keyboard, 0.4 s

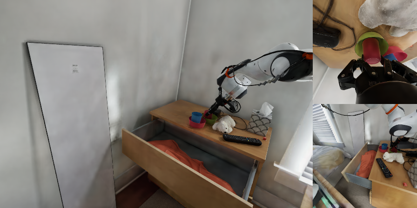R 411 440 1026, -48 85 24, -45 0 -89, 60. Camera 507, 3 36 93, 100 -7 0

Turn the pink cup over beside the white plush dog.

> a1 r82 s2 q2 l4 x40
